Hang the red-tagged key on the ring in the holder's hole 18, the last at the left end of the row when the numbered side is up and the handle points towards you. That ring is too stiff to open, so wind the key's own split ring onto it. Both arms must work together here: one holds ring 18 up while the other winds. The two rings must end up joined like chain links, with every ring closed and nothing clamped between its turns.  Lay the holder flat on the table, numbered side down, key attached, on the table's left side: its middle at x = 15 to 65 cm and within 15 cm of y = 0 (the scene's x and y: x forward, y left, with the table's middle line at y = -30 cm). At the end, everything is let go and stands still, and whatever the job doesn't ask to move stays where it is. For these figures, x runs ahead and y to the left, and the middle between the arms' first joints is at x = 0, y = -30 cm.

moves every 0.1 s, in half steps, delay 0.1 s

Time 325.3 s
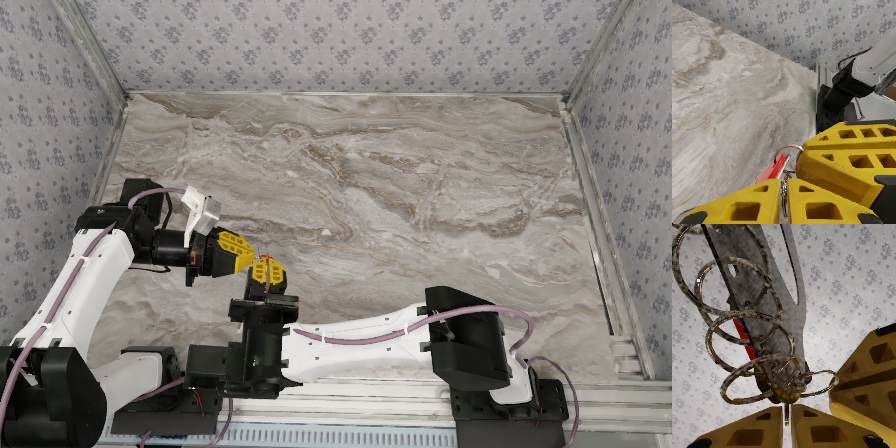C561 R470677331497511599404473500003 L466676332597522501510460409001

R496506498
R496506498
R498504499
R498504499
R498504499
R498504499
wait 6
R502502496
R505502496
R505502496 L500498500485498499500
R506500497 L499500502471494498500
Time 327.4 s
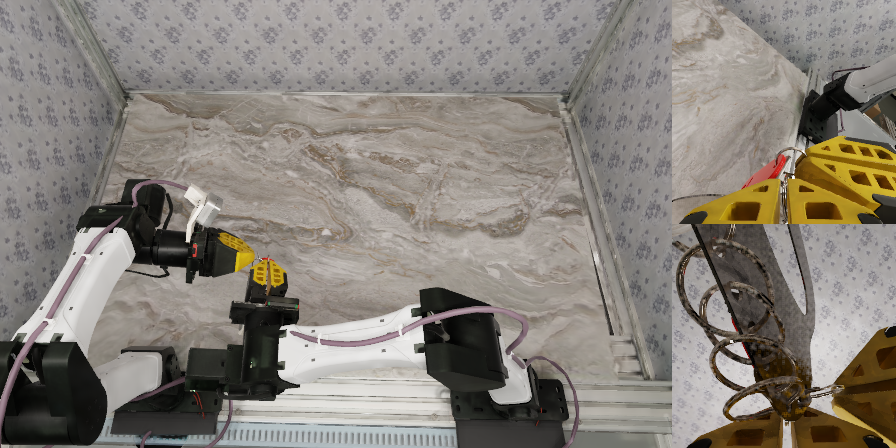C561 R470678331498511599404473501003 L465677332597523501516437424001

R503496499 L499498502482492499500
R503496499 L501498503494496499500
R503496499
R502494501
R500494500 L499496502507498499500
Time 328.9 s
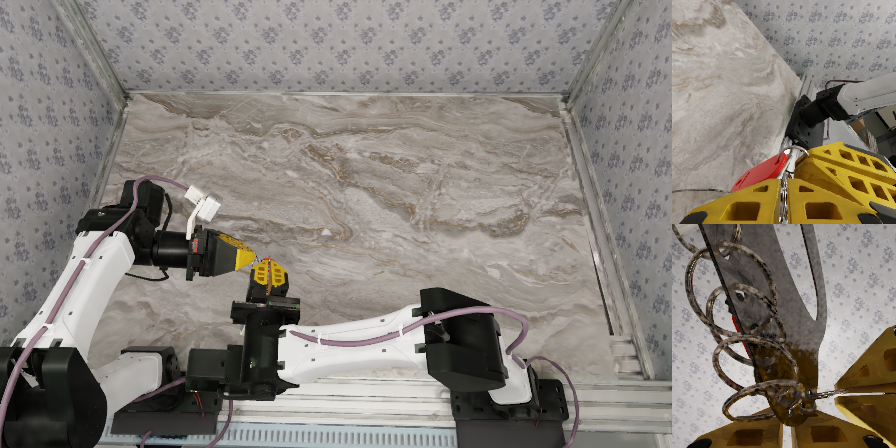C561 R470678331498511599404474501003 L465677332597523502519428433001

hold
hold
hold
hold
hold
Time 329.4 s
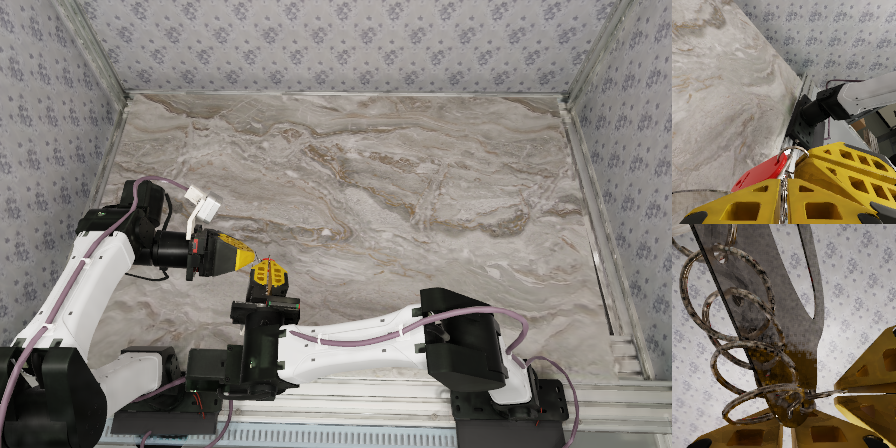C561 R470678331498511599404474501003 L465677332597523502519428433001

hold
hold
hold
hold
hold
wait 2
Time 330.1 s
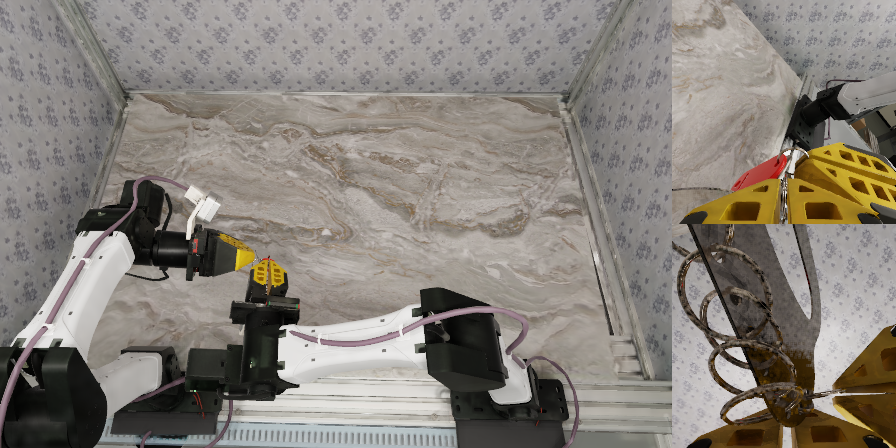C561 R470678331498511599404473501003 L465677332597523502519429432001

hold
hold
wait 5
R501498498
R502496496
R502494496
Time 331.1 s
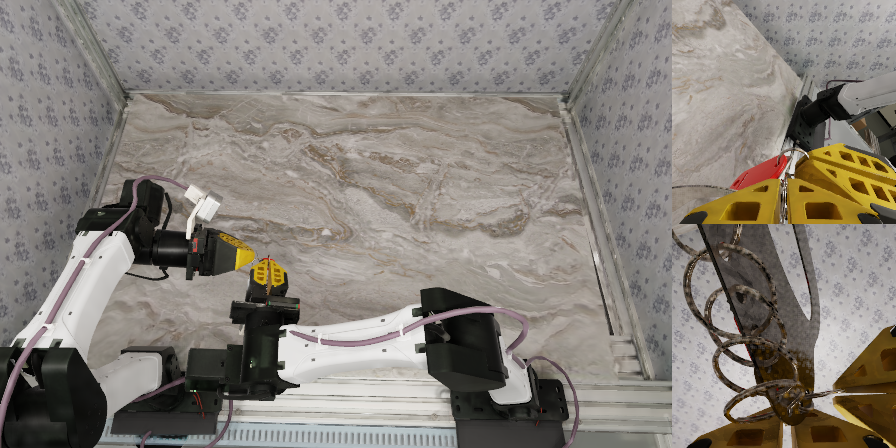C561 R470678331498511599404473501003 L465677332597523503519429432001

R500494496
R497494496
R493494496
R493494496
R493496496
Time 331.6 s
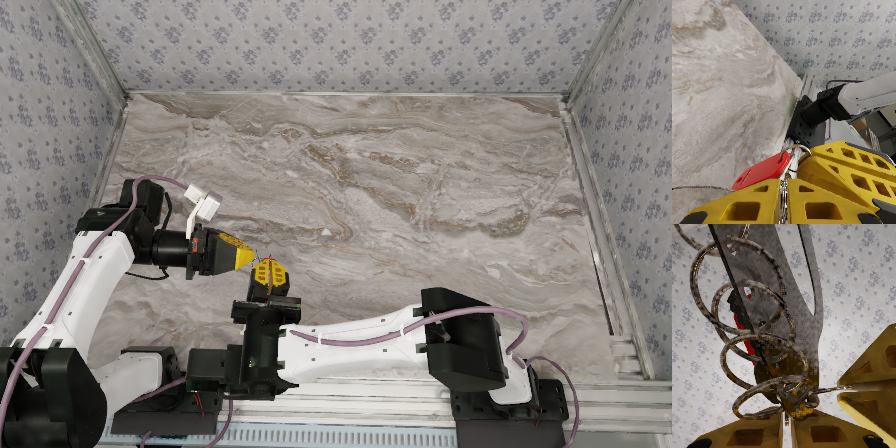C561 R471677331498511599404473501003 L465677332597523503519429432001

R493500496
R493500496
R493502496
R495506497
R496510498
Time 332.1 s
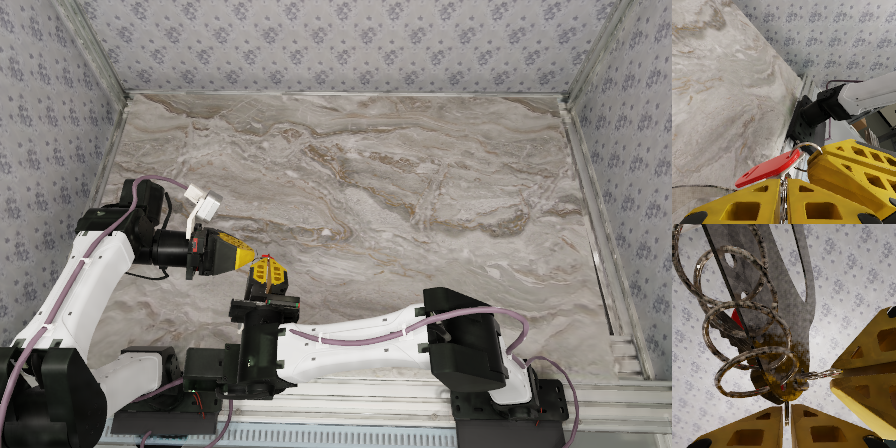C561 R470676330498511599404472501003 L465677332597523503519429432001

R497512501
R497510501
R497508501
R499504502
R500502500
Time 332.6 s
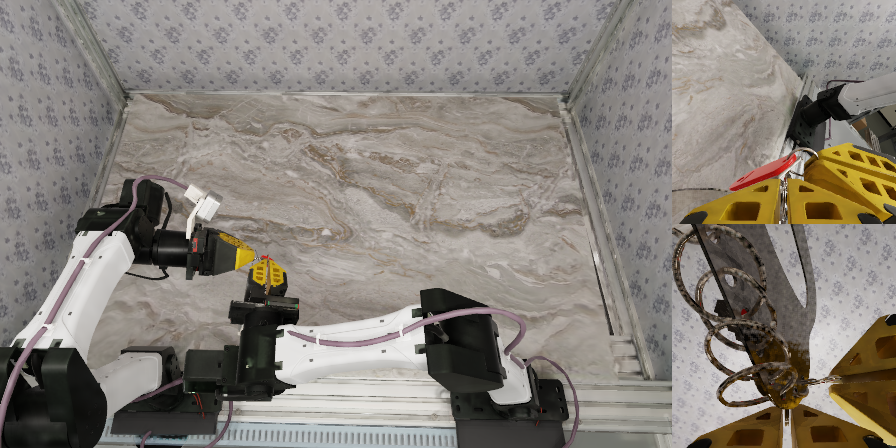C561 R470677330498511599404473501003 L465677332597523503519429432001

hold
hold
hold
hold
hold
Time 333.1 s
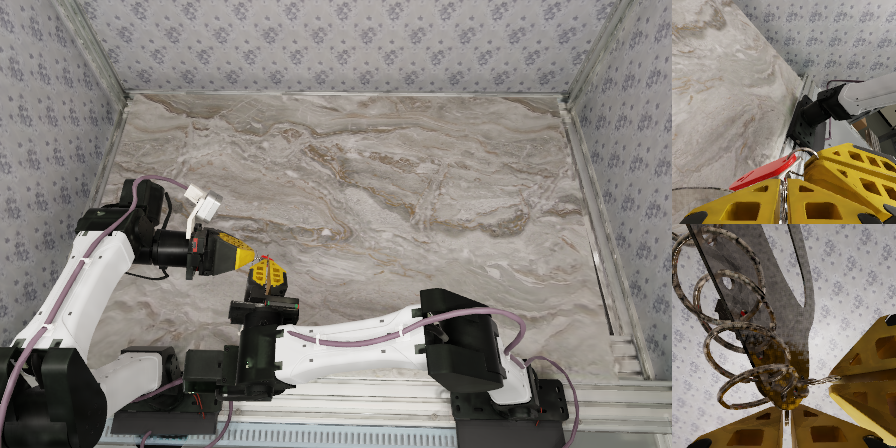C561 R470677330498511599404473501003 L465677332597523503519429432001

hold
hold
hold
hold
hold
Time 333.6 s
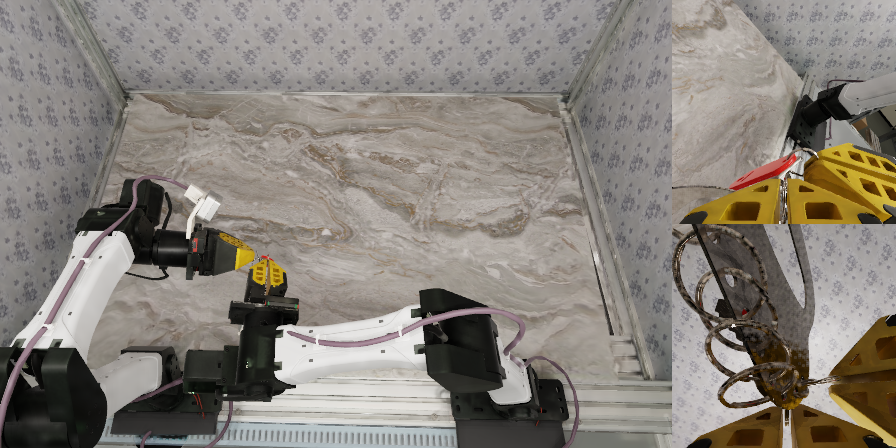C561 R470677330498511599404473501003 L465677332597523503519429432001

hold
hold
hold
hold
hold
hold
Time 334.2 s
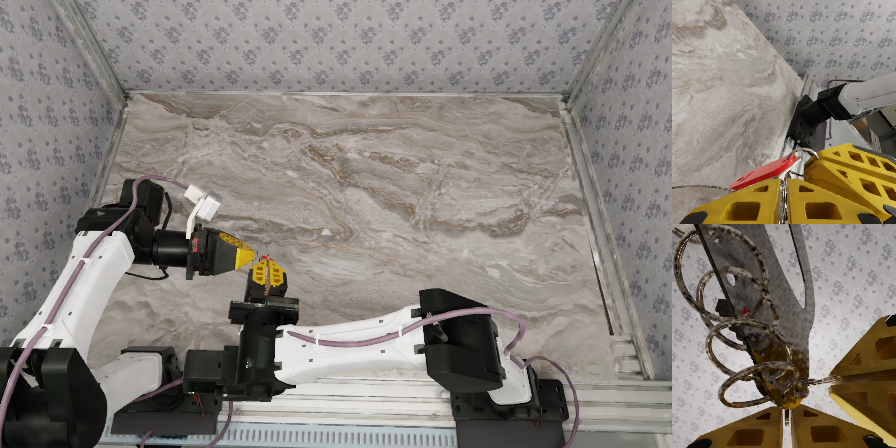C561 R470677330498511599404473501003 L465677332597523503519429432001

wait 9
R499504502
R499506502
R496508503
R498508504
R498508504
R498508504
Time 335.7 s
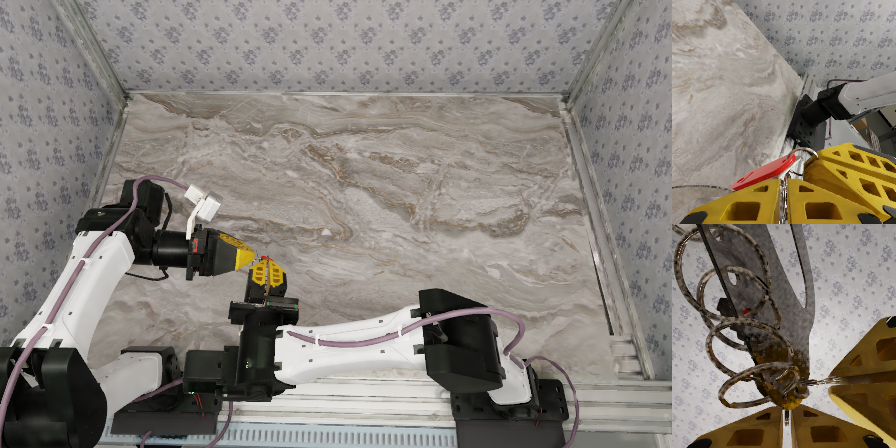C561 R470677330498511599403474501003 L465677332597523503519429432001

R498506504
R498506504
R498506504
R498506504
R499506502 L502496501
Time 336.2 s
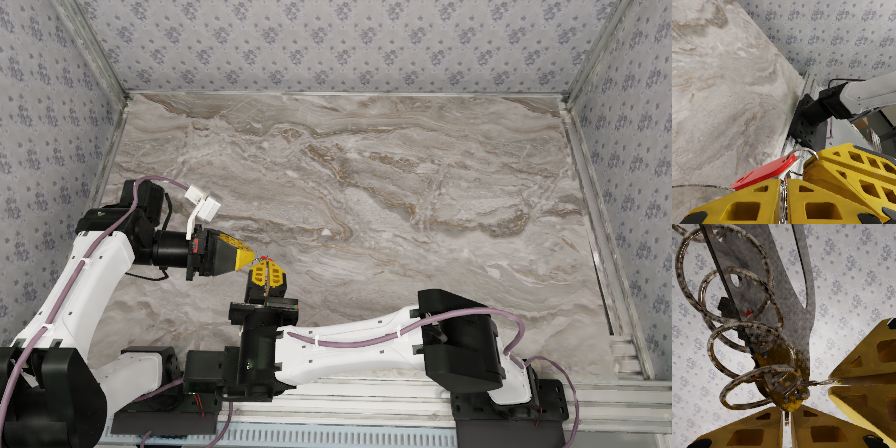C561 R470677330498510599403475500003 L465677332597524503519429432001

R499504502 L502496501
R499504502 L502496501
R499504502 L502496501
R500504500 L502496501
L502494501
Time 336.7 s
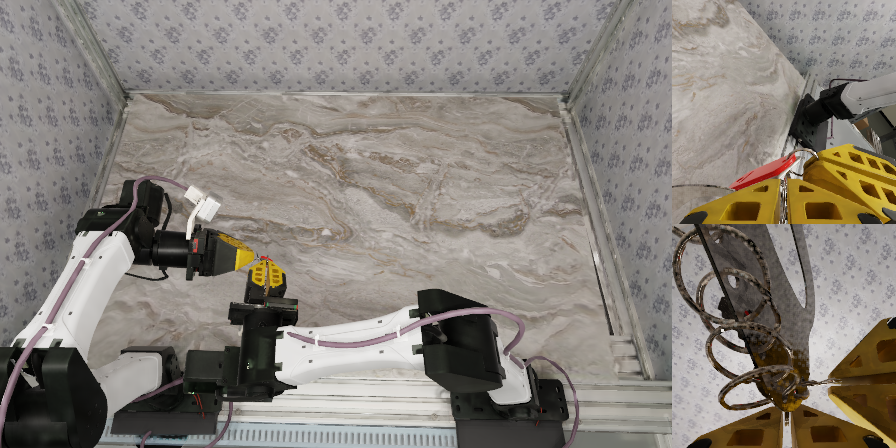C561 R470678330498510600403474500003 L465677332597524503520428433001

L502494501
L502494501
R504502500 L502494501
R509500500 L500494500
R513500500 L501494498514504496500
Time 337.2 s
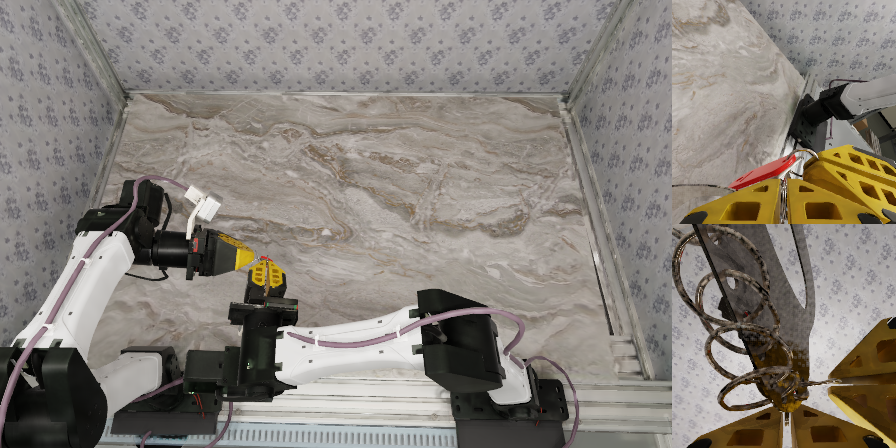C561 R470678330498510600403474500003 L465678332597525503521428434001

R518498501 L501490498524508497500
R520492502 L501492498533510498500
R522488501 L502490496538510498500
R518486501 L502490496533510498500
R516484500 L502490496529510497500
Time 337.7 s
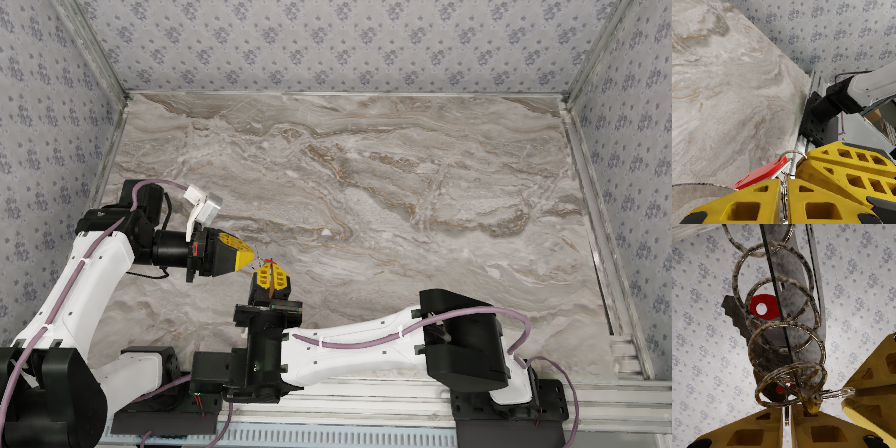C561 R471680330497511599404471500003 L465677332597524503518440422001

R513484500 L502492496520508497500
R513480500 L502492496513504498500
R513478500 L502492496504504497500
R513478500 L502492496
R512480500 L502492496
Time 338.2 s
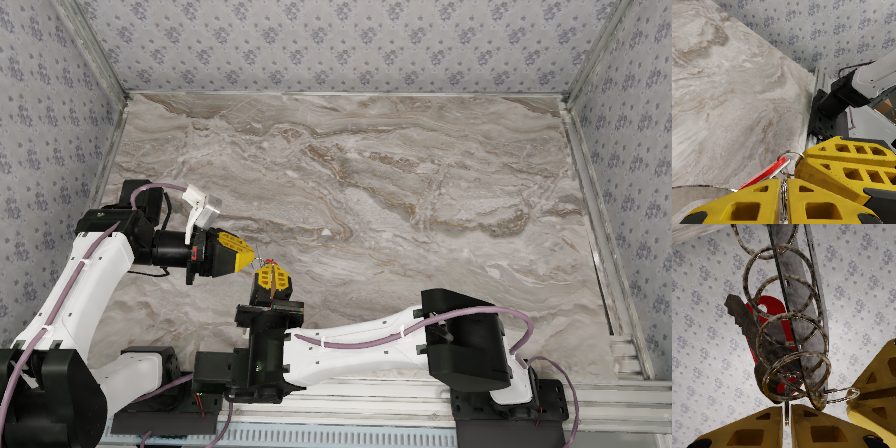C561 R471681330497512599404471500003 L465677332597523503515447417001

R509484500 L501496498
R509488500505502496498
R506490501505502496498
R504490500
R499490502 L500504500
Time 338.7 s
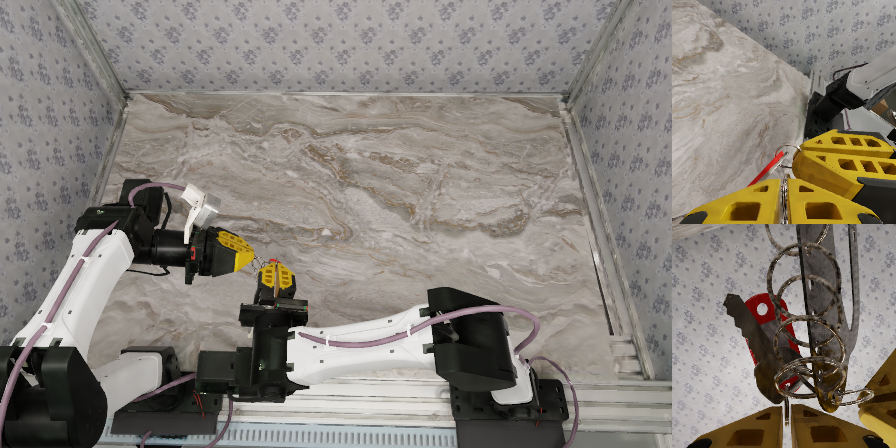C561 R473680330497512599403476501003 L465675332598521502513447416001

R496490500503502506498 L500506500
R493490501503502506498 L500506500
R493492501503500506498 L499506502
R496502500 L497506501
R497506501 L496506503
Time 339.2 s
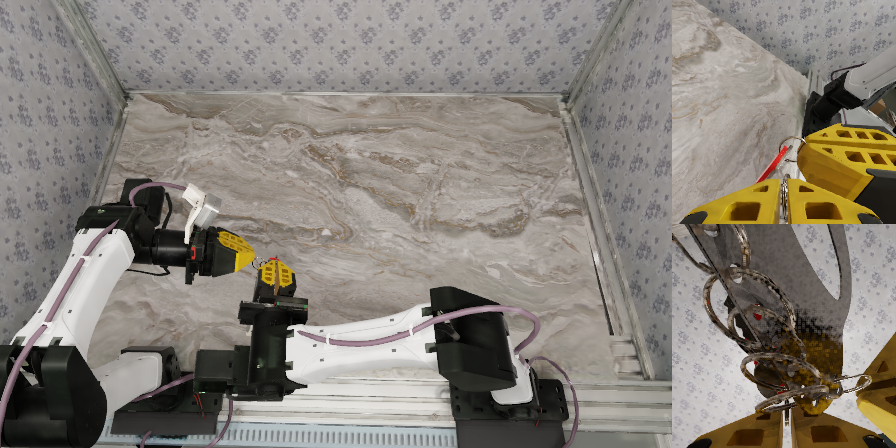C561 R473678330497512599404472501003 L466675332598521501513447416001

R500506500 L498506504
R502504501 L498506504
L498504504
L498504504
L498504504
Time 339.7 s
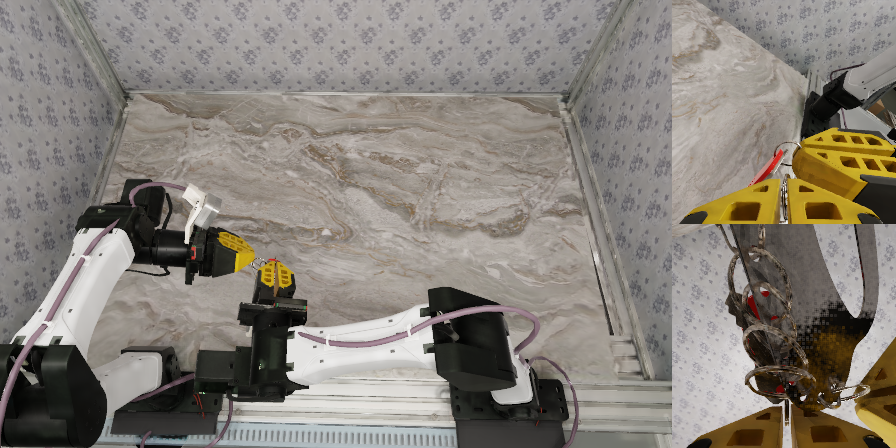C561 R473678330497511599404473500003 L466676332598521501513446417001

L498504504
L498504504
L498504504
hold
hold
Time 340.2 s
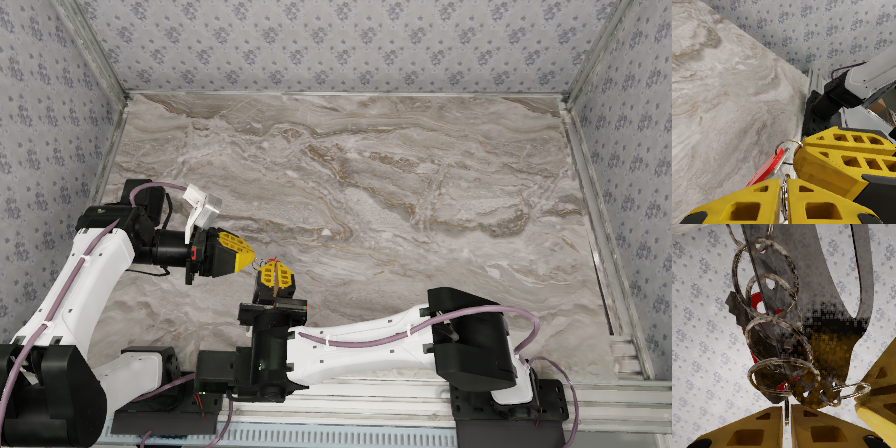C561 R473678330497510599404473500003 L466676332598522501513446417001

hold
hold
hold
hold
hold
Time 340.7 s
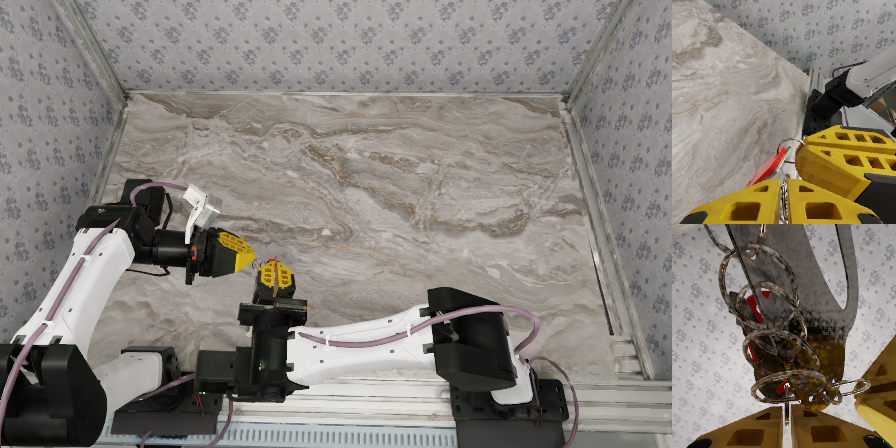C561 R473678330497510599404473500003 L466676332597522501513446417001

hold
hold
hold
hold
hold
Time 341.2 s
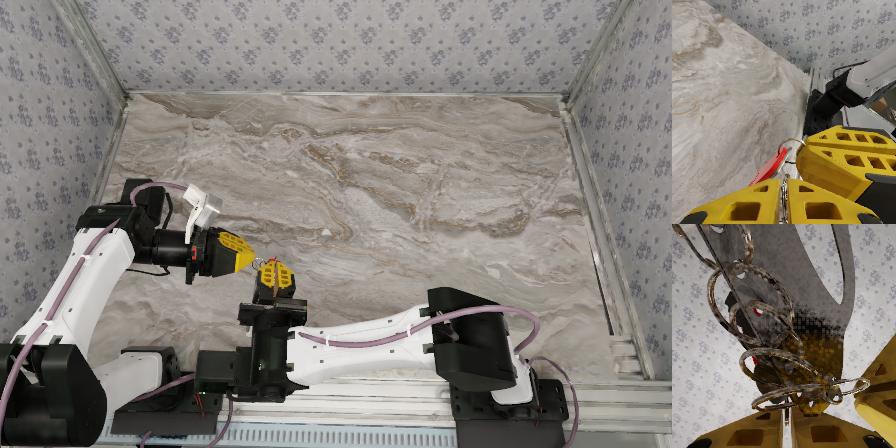C561 R473678330497510599404473500003 L466676332597522501513446417001

hold
hold
hold
hold
hold
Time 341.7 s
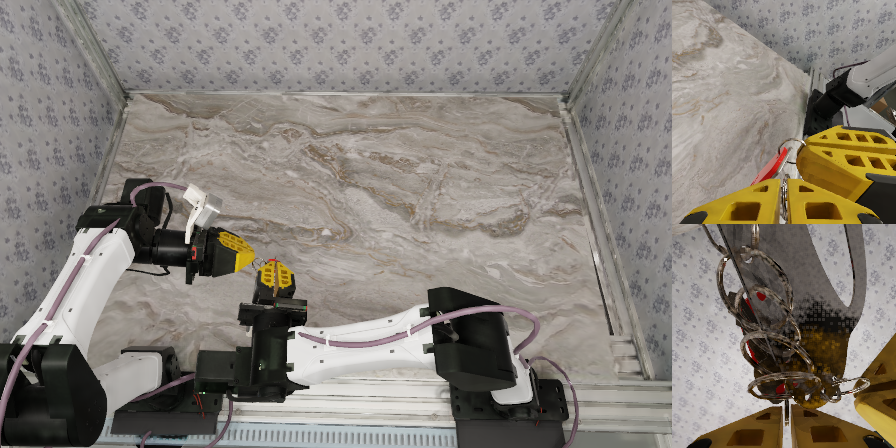C561 R473678330497510599404473500003 L466676332597522501513447417001

hold
hold
hold
hold
hold
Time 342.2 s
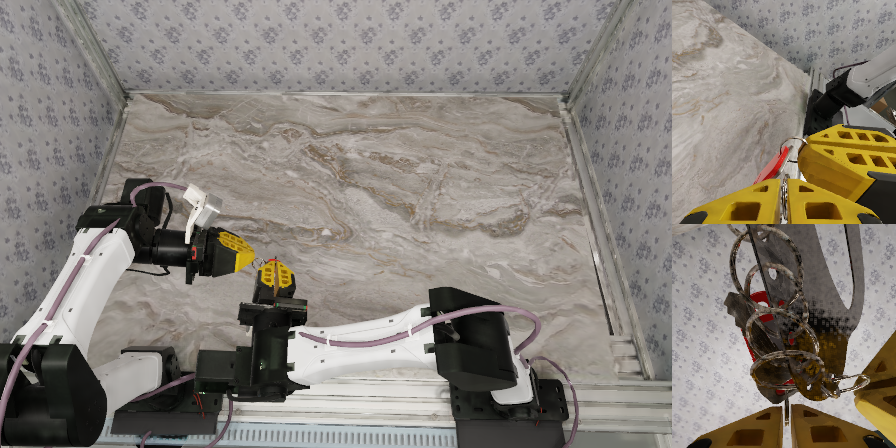C561 R473678330497510599404473500003 L466676332597522501513447417001

hold
hold
hold
hold
hold
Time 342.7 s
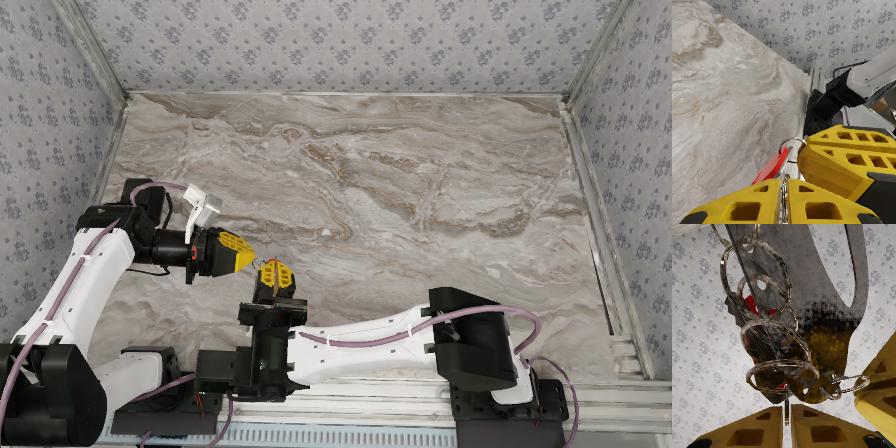C561 R473678330497511599404473500003 L466676332597522501513447417001

hold
hold
hold
hold
hold
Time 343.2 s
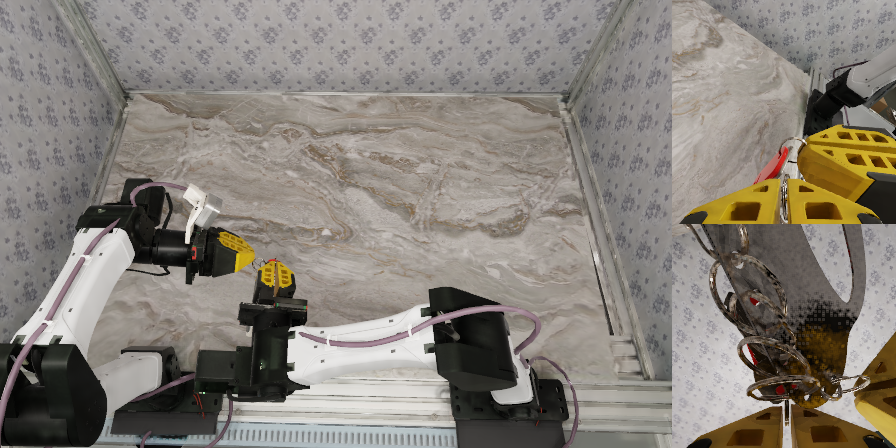C561 R473678330497511599404473500003 L466676332597522501513447417001

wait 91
R502500501501500498498 L503498499
R504500500 L505498498501504498500
R510498499501500494498 L513498498503508499500
R514494499500500491498 L519498499504514497500
R522490498500502488498 L529494497506520497500
R526488498500502487498 L533490502511522497500
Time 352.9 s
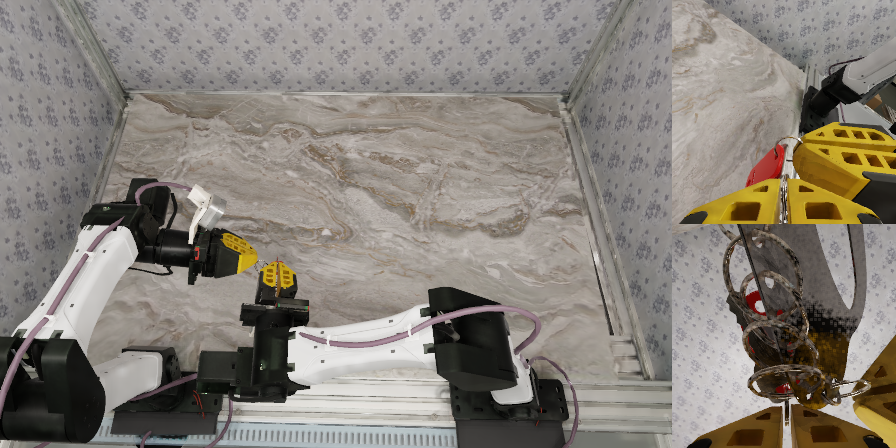C561 R474679330498511599403476501003 L467677331597523497510445417001

R529486497500502487498 L536486501513526493500
R527486496500502487498 L535484503515526492500
R519484499500500491498 L526486503513518493500
R517484498500500491498 L523484495508516493500
R515484497499500493498 L523484492506516494500
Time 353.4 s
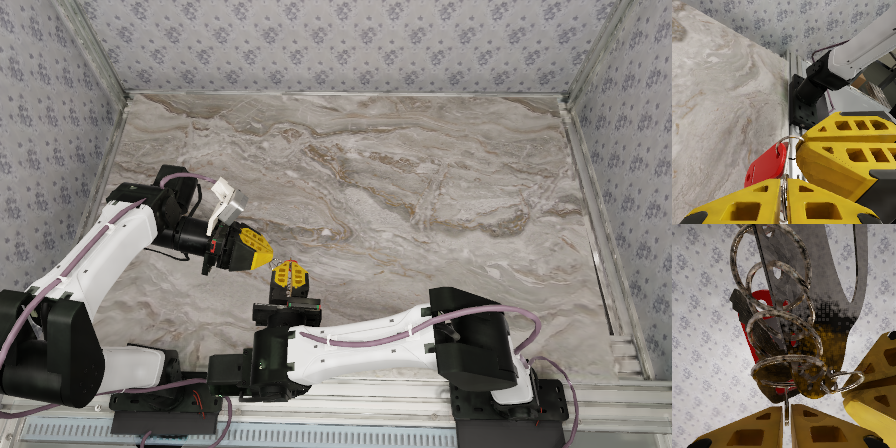C561 R479678330500511599401484502003 L473677332596523484497450414001

R518486496500500488498 L523484495504518493500
R518488496500500488498 L522486494501516494500
R518486496499500490498 L521486491501516494500
R516486495499500493498 L519484490501514494500
R514488496498500495498 L515484492499512493500
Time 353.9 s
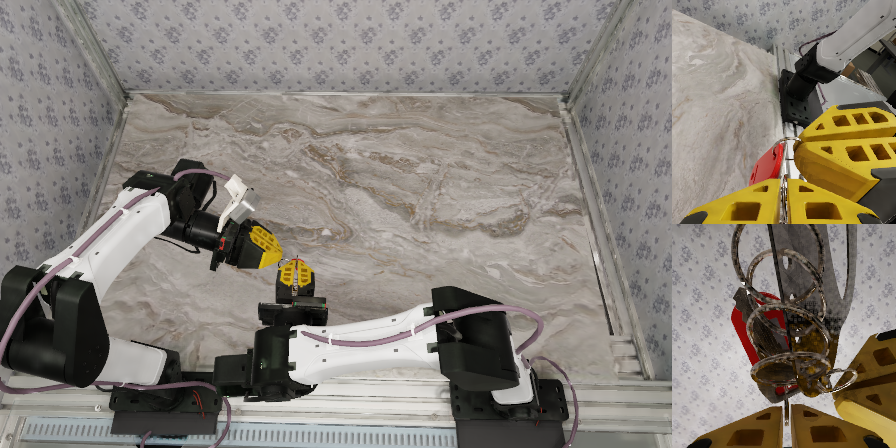C561 R482678330501511599401489502003 L477677332594522475488453412001

R512488495498498495498 L514486492498510495500
R507488495 L509486491496506495500
R507490495 L507486490496504495500
R503496495 L504486493495502497500
R500502496 L504486493495502497500
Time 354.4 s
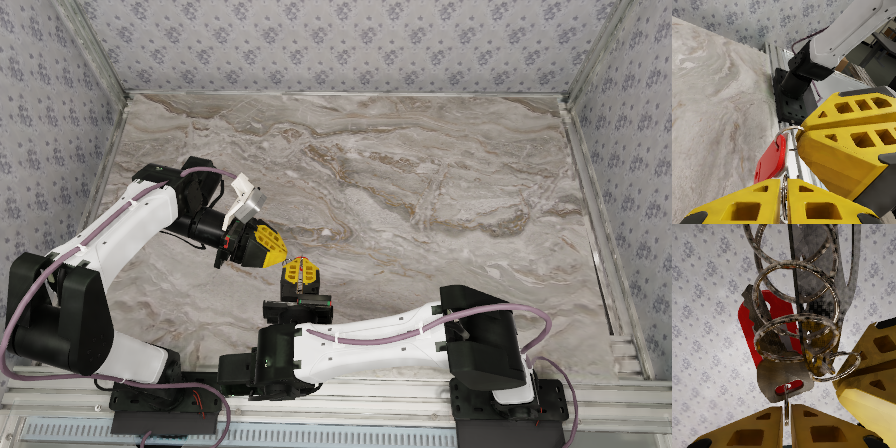C561 R484676330502511599401490503003 L478677332593522472484455412001

R498504495 L504486493495502497500
R498502495 L506486494495502497500
R498500495 L505488496495502497500
R497500496 L502492496
R499502497 L501496498
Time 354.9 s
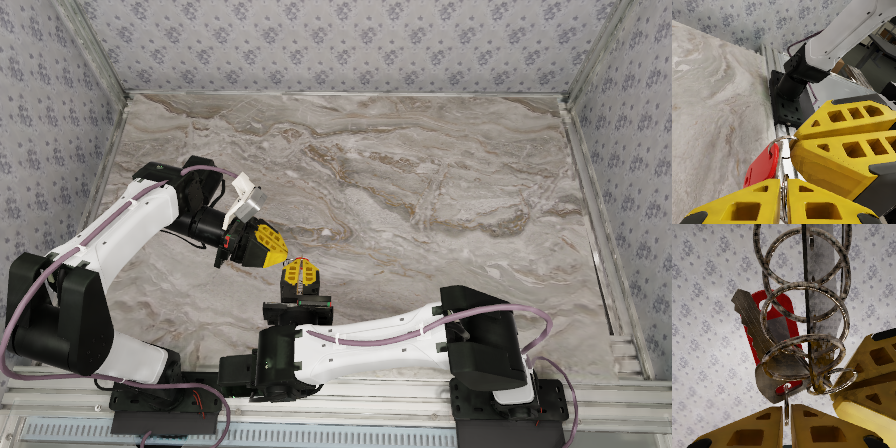C561 R484676330501511599400492502003 L479675331593520471483454413001

hold
hold
hold
hold
hold
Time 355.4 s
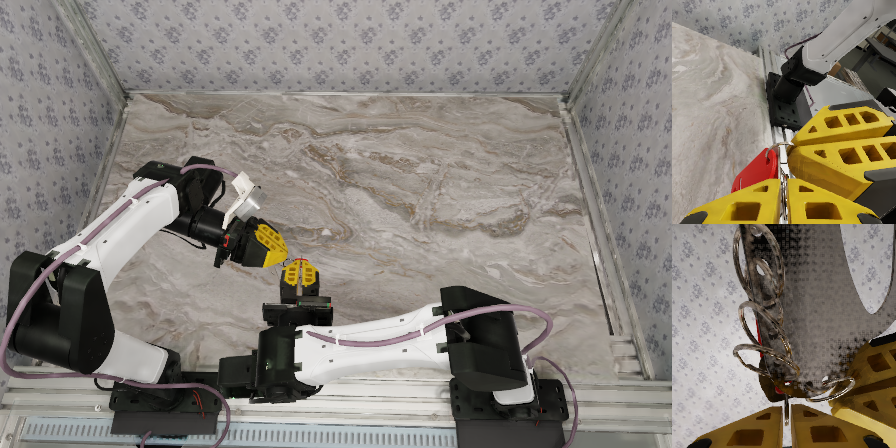C561 R484676330501511599400492502003 L479675331593520470483453413001

hold
hold
hold
hold
hold
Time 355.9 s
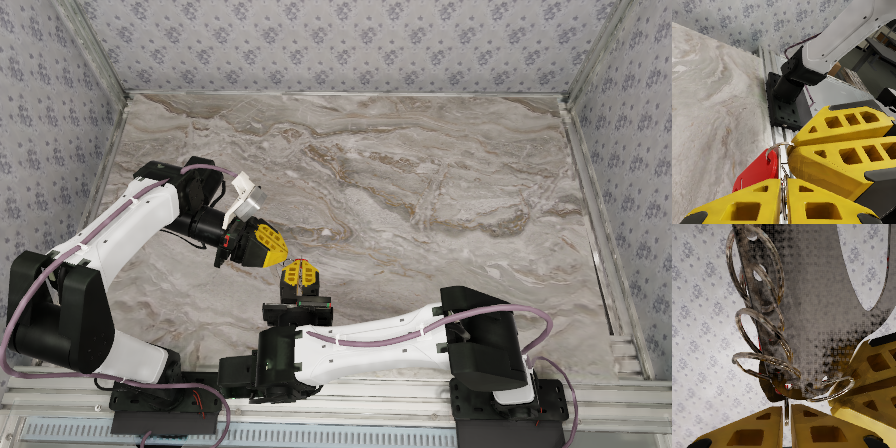C561 R484676330501512599400492502003 L479675331593520470482453413001

hold
hold
hold
hold
hold
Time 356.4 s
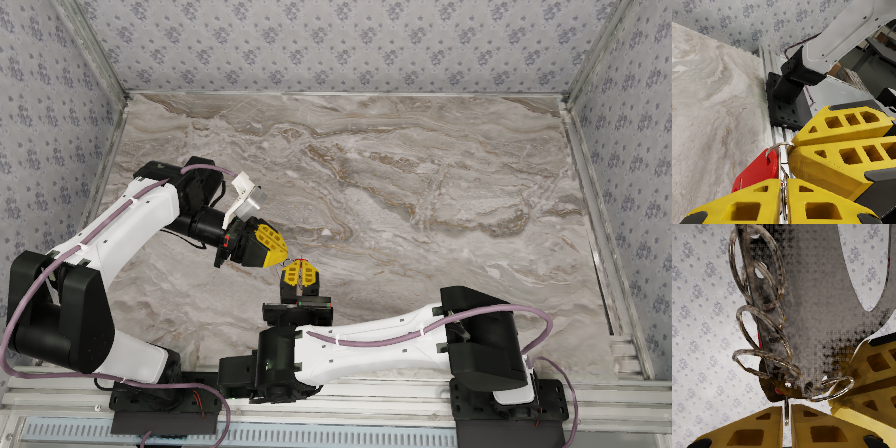C561 R484676330501512599400492502003 L479675331593520470482453413001

hold
hold
hold
hold
hold
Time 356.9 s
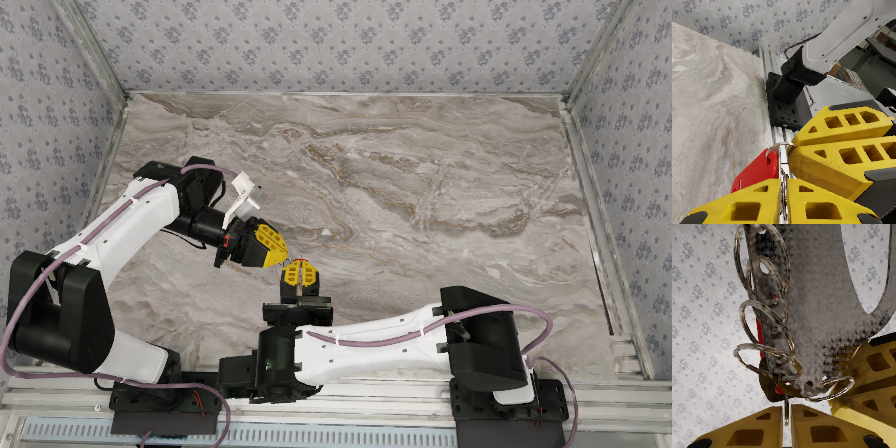C561 R484676330501512599400492502003 L479675331593520470482453413001

hold
hold
hold
hold
hold
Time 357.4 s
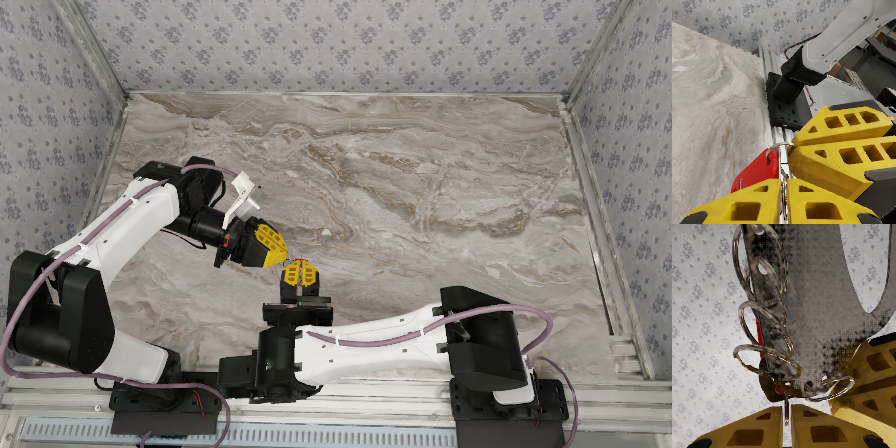C561 R484676330501512599400492502003 L479675331593520470482453413001

hold
hold
hold
hold
hold
